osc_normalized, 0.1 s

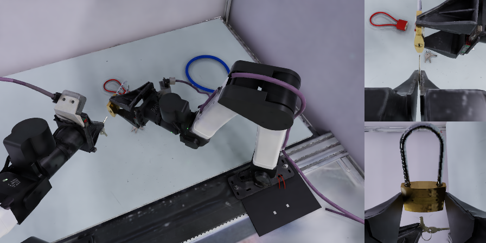R 317 25 158, 82 57 -3, -2 -2 -100, 57. L 259 88 179, 71 -62 -33, -65 -76 2, 1. Camera -111 -10 700, 48 -18 -86, -37 -93 -1

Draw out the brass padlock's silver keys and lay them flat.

[0.000, 0.000, 0.000, 0.000, 0.000, 0.000, 0.63, -0.001, 0.000, -0.002, 0.000, 0.000, 0.000, 1.00]
